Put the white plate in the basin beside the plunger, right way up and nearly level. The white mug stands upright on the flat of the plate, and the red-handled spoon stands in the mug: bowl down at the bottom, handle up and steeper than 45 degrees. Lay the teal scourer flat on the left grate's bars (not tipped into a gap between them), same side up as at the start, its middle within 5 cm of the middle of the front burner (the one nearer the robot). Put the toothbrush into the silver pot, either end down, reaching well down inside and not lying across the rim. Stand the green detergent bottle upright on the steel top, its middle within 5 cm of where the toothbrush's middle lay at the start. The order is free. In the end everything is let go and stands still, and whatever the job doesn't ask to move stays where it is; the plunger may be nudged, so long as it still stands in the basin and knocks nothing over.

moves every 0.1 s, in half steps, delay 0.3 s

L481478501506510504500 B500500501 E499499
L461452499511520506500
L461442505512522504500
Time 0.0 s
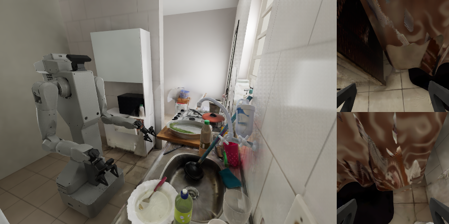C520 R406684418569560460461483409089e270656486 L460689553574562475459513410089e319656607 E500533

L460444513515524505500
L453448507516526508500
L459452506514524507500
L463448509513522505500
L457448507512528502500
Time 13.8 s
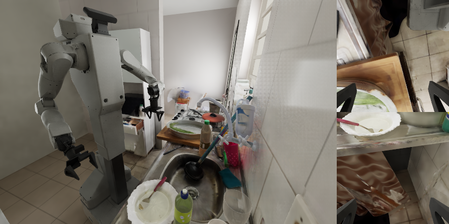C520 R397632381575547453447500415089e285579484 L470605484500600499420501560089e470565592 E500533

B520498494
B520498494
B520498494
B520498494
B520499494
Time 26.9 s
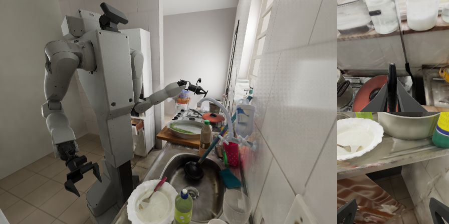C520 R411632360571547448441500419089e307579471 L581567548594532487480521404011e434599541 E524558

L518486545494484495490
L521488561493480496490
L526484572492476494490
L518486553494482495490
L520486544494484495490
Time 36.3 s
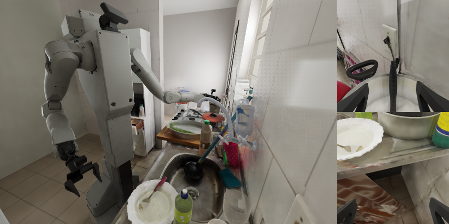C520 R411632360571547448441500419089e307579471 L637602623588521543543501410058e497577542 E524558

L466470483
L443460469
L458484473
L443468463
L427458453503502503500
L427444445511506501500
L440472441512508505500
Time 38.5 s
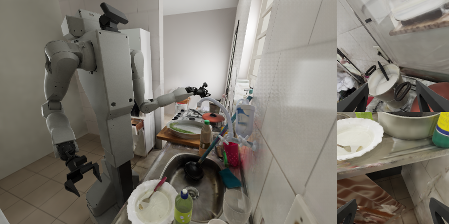C520 R411632360571547448441500419089e307579470 L598575581593516533522547415058e446599539 E524558

L465486442524512509500
L467486445524512509500
L467488439521512508500
L467484439523512508500
L468484435523514508500
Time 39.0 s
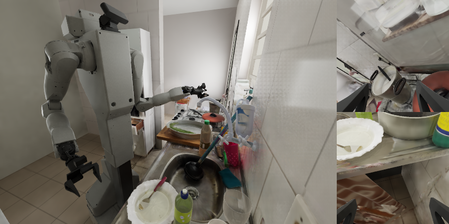C520 R411632360571547448441500419089e307579471 L590572567595516528511565425058e436598546 E524558

L465488433521516508500
L464488438521514506500
L464492431521514506500
L477496453514510506500
L478496454512510505500
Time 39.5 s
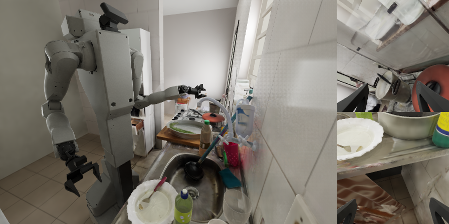C520 R411632360571547448441500419089e307579471 L582569552596517521500578438058e428595556 E524558

L472498444514514506500e483492505
L465496433516516505500e481492506
L475500447507512504500
L475506451506510505500
L470508444510512505500
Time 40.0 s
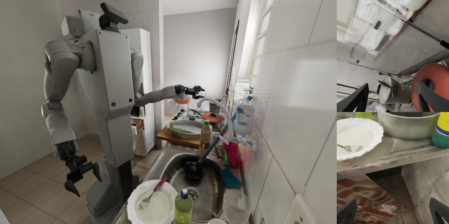C520 R411632360571547448441500419089e307579471 L575568538597519514490586450058e424592562 E524558

L466504435512516505500e482492503
L476504449507514504500e486500490
L476506457506510505500
L472512442504512505500
L467512426506518506500e486498494
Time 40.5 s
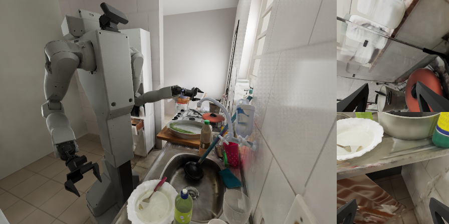C520 R411632360571547448441500419089e307579471 L568569524597522504481589459058e421590564 E524558

L477506453506512505500e486500488
L478508456503510503500
L472518444501514504500
L466522431501518504500
L476514455501512504500e484500488
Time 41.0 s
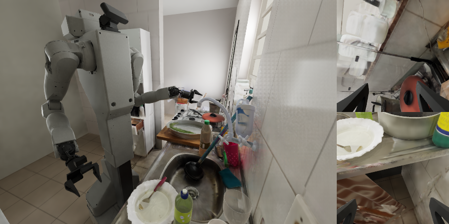C520 R411632360571547448441500419089e307579471 L562572511596526495474590465059e418591562 E524558

L479514458501512504500e485502484
L472522444497514505500
L469526434497516505500
L478518454499512504500
L481518460497512503500
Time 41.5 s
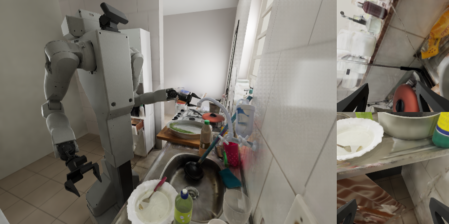C520 R411632360571547448441500419089e307579471 L556577499594529484468589469059e415591561 E524558

L477524446497516503500
L473534439495518506500
L478526454495512506500
L480524460497510505500
L475526447495514504500
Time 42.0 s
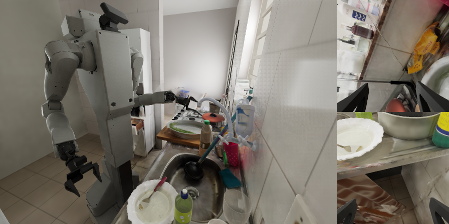C520 R411632360571547448441500419089e307579471 L551582485591530471462588471059e414591560 E524558

L472534435495518506500
L480524456495512506500
L483520459497510503500
L479526444497514503500
L476530434495516504500e513502496
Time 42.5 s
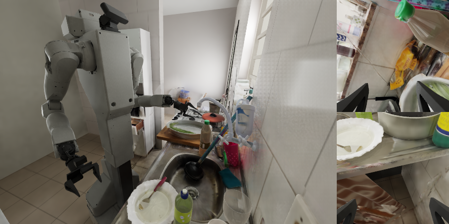C520 R411632360571547448441500419089e307579471 L544590473585533459454585473059e412591559 E524558

L483522451497512503500
L491518457500510500500
L489524445499510498500
L489528436499512498500
L487522450501510502500
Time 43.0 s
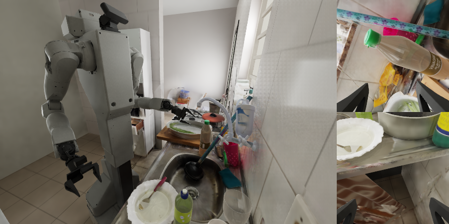C520 R411632360571547448441500419089e307579471 L539598460579535449448582476059e413592557 E524558

L495518456504506499500
L493524444503506497500
L496532432503506497500
L495522449502506499500
L503518453505502494500
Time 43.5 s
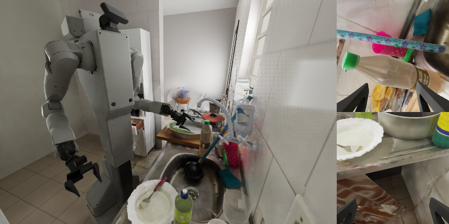C520 R411632360571547448441500419089e307579471 L537604449575534444448583481059e417594554 E524558

L503524443508502491500
L509534433510500493500
L502518445505502496500
L513514452508498491500
L519522444513494488500
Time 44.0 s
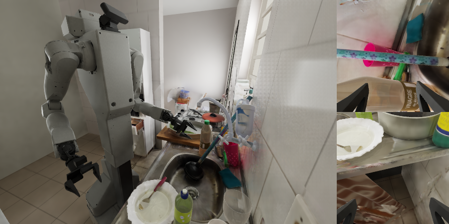C520 R411632360571547448441500419089e307579470 L536612436575534444451586487059e421597546 E524558

L521540437517492488500
L510514445508498491500e531506457
L516510449509496489500e533504457
L526520448516492485500
L527536446519490486500
